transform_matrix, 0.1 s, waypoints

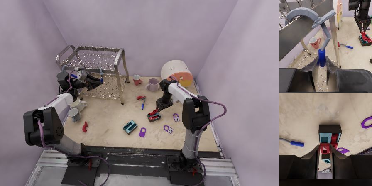R 342 -170 79, -4 4 -100, -91 -42 2, 22. L 419 240 283, 44 -90 0, -88 -43 -22, 15. Camera -91 -47 801, 63 4 -78, 4 -100 -1
right matrix: 0.419 -0.907 -0.038 0.342 -0.907 -0.420 0.037 -0.170 -0.050 0.018 -0.999 0.079; gripper: 0.022
left matrix: -0.194 -0.877 0.439 0.419 -0.098 -0.428 -0.899 0.240 0.976 -0.217 -0.003 0.283; gripper: 0.015

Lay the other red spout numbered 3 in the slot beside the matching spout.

right matrix: 0.413 -0.910 -0.038 0.342 -0.909 -0.414 0.039 -0.170 -0.051 0.018 -0.999 0.079; gripper: 0.011
left matrix: -0.182 -0.878 0.443 0.419 -0.095 -0.433 -0.896 0.242 0.979 -0.205 -0.005 0.281; gripper: 0.000
